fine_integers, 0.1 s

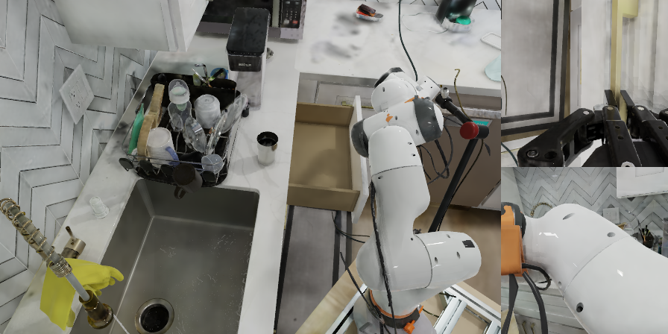R 372 -532 -143, 27 49 -83, 69 50 52, 10. Camera 13 501 931, 44 -47 -76, -73 -69 0
37162,-53221,-14310,12637,26849,9009,1029

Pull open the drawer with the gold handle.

37032,-52878,-14316,12649,26843,9133,280
